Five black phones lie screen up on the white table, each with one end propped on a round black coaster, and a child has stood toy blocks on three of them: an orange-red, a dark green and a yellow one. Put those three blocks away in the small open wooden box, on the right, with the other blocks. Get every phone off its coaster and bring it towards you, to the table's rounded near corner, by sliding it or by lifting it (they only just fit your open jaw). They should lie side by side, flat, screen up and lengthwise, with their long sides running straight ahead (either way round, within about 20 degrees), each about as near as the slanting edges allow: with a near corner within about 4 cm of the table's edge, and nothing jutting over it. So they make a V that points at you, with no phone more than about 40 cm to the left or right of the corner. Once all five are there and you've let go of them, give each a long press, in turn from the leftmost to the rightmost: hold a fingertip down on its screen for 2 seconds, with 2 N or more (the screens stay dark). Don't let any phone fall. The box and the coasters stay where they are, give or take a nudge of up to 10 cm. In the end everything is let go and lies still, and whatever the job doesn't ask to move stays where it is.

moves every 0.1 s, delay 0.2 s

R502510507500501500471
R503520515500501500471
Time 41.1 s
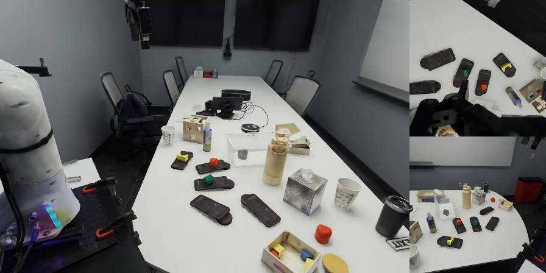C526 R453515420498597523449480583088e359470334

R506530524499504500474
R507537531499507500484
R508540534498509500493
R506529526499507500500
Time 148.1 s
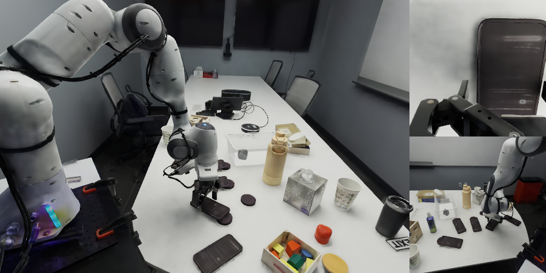C526 R508665419507600494564500577088e449504415

R503504501
hold
hold
R500498499
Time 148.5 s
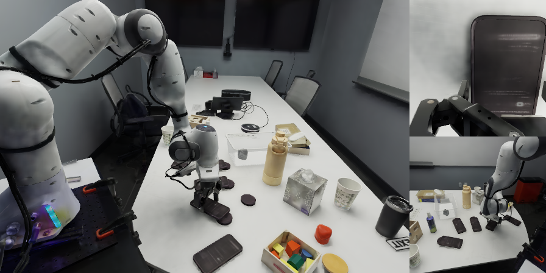C526 R510667419508599493564500576088e449506416

R499498499
R499498499
R499498500
R499498500
R499498500
R499498500
R499498500
R499498500
R499498500
R499498500
R499498500
R499498499
R498498499
R498499499
R498499499
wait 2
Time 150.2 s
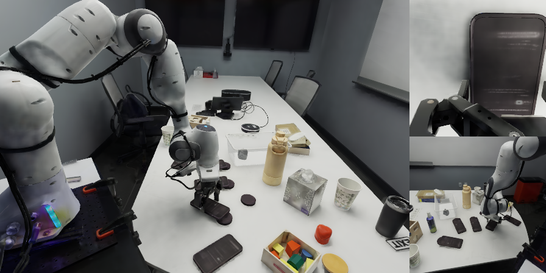C526 R510667419508599492564500576088e449506416

R500500501500500500460
R500500501500500500460
R501501500500500500460
R501501500500500500460
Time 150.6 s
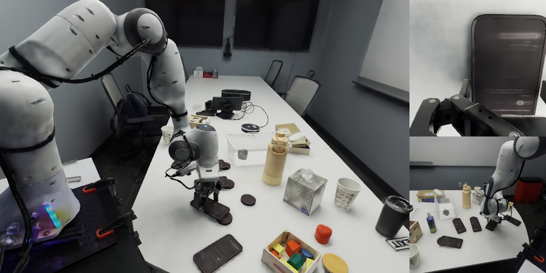C526 R510666419508599493565501576086e449506416

R501501500500500500460
R501501500500500500460
hold
hold
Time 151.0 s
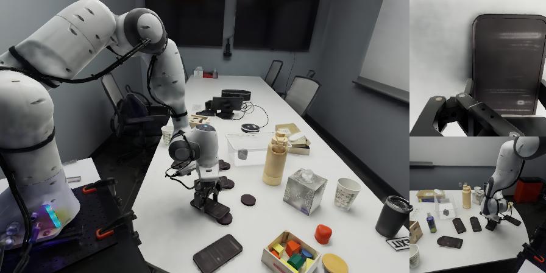C526 R510666419508599493565501576077e449506416

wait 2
R501493500
R501486500
R499476497500498500490
R496468494500497500490
R492468490500492501490
R489471487500488502490
R486476483500485502490
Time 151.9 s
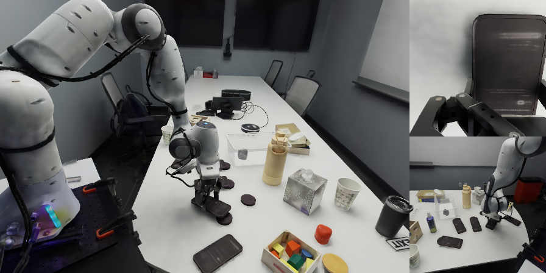C526 R510662419509599493563500577077e449503415

R485481480501482502490
R483484477501479502490
R482486475501476502490
R481488473501474501490
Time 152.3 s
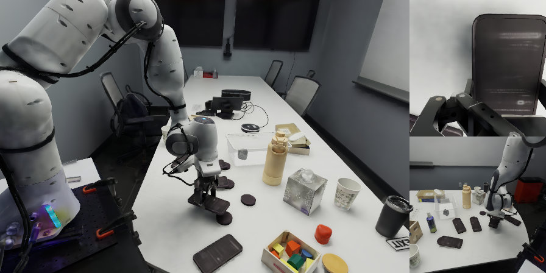C526 R508658415508600494554501584077e448497411

R480489472501473501490
R480490472501472502490
R480491471501472502490
R480492471501472502490
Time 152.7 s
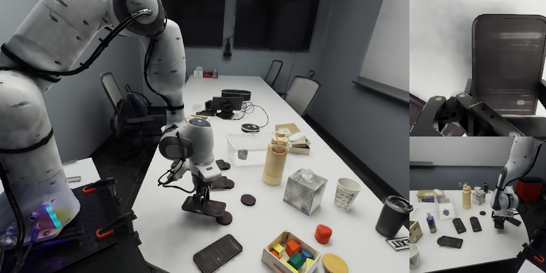C526 R503656407507600497528501596077e454492400

R480492471501472501490
R480493471500472501490
R480494471500472501490
R480495472499472501490
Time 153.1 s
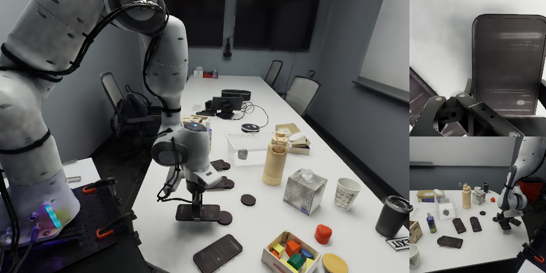C526 R497655398504600500500500600077e458490389

R480496472499472501490
R480497472499472501490
R481499472499472501490
R483501474499475501490
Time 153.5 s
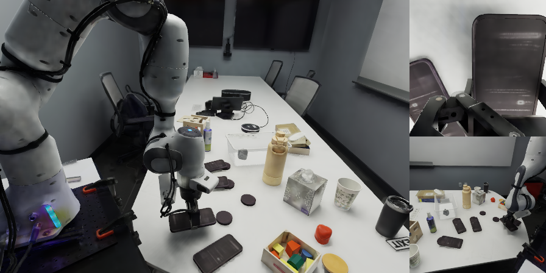C526 R492656390502600501472500596077e460488381

R485503474499478501490
R489511477499484500490
R492516480499490500490
R494519484499494499490
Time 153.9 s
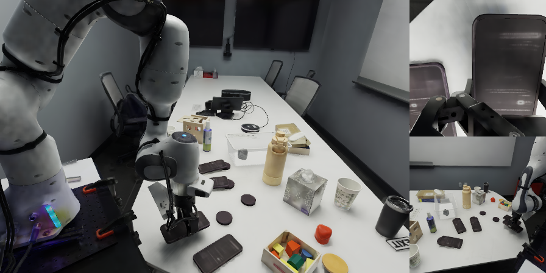C526 R486656383500600501449499586077e461489376

R496522489498497499490
R499522492
R502521494
R505519495
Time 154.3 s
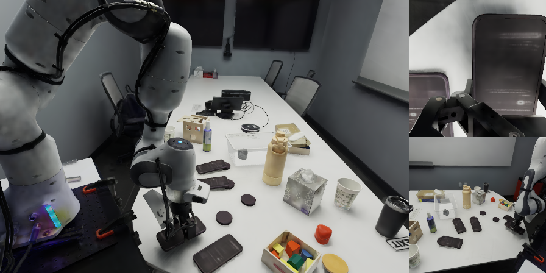C526 R484660380500600501444499583077e464491374

R507516495
R507515495
R506514495
R506515495
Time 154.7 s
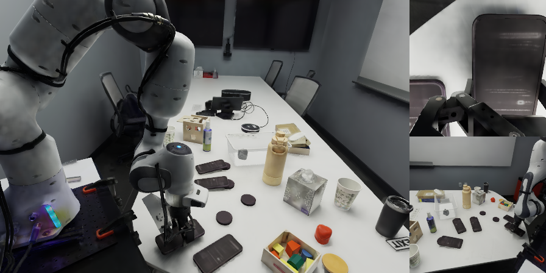C526 R483663380500600501444499583077e466495374

R505515494
R505513494
R505511494
R506509494
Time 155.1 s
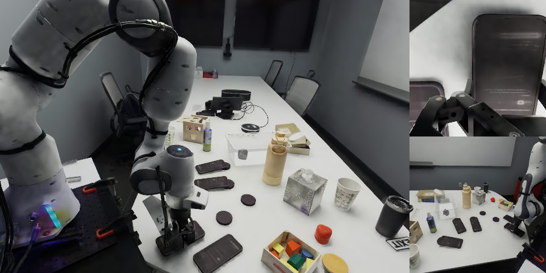C526 R483665380500600501444499583077e467497374

R506507494
R505506495
R503505497
R501503499
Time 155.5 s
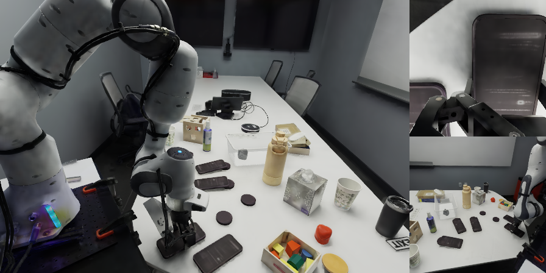C526 R484667379500600501444500583077e468498374

hold
hold
hold
hold
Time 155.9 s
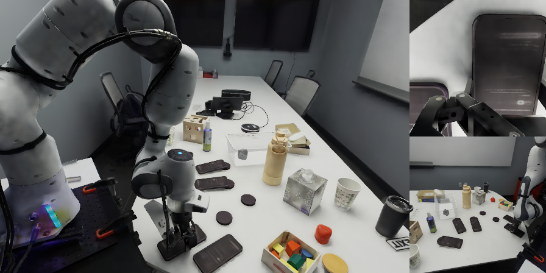C526 R485668378501600499443501582077e468500376

R499498500501500501514
R499497500501500501511
R499497500501500501511
R499496500501500501506
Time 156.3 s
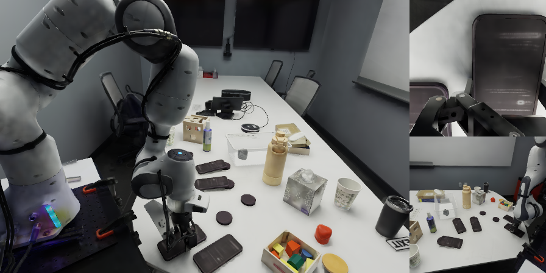C526 R485668378501600499443501582080e468500376

R499488500
R499481500
R499468501
R496456501
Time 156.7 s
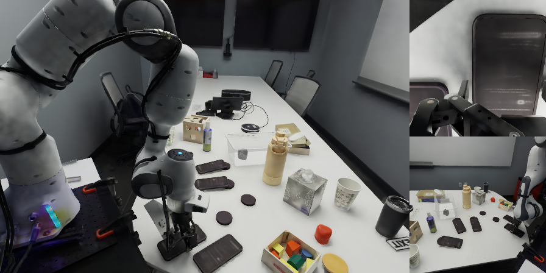C526 R485668379501600500443501582088e468499376

R496451507501502503500
R496450513501504504500
R499457525501507504500
R501464536502509505500
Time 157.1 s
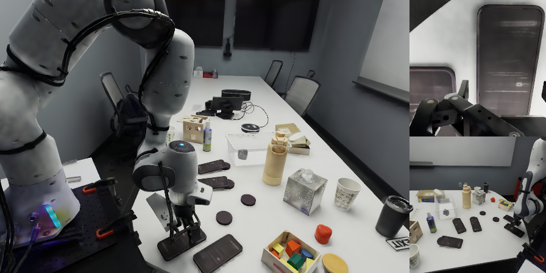C526 R488660379502600500443501582088e464492375

R501473538501509505500
R503482542502510505500
R508488543501511505500
R511493546502512505500
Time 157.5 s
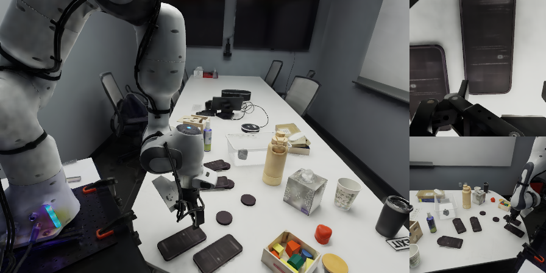C526 R490651388500600502447499585088e457484377

R509495536501510504500
R509497537502510504500
R510499538502510505500
R512500543502511505500
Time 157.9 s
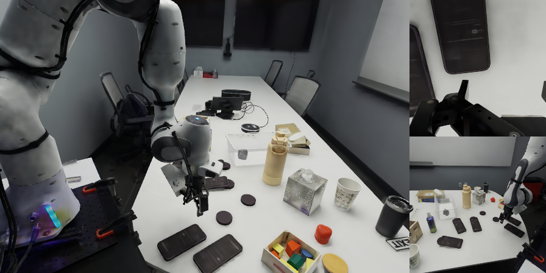C526 R494649399499600503453497588088e455483382

R509502536501510505500
R509504539502510505500
R510505541502510505500
R513505545502511505500
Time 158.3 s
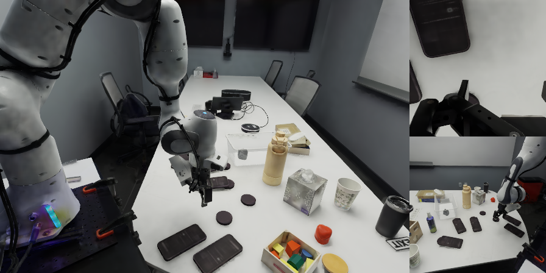C526 R498647410498600505459495591088e454483385

R510504537502510505500
R510504539502510505500
R510504541502510505500
R513504546502511505500
